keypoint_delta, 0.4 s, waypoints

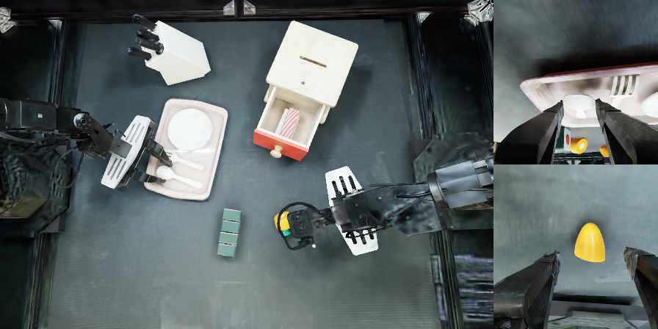R 218 654 48, 24 97 7, -27 -1 96, 54. L -174 677 127, 45 87 -19, 38 0 92, 27. Camera 701, 1 98 21, 100 -1 0

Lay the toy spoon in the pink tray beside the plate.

R510532505502498498506499499 L500500500489500475510500525
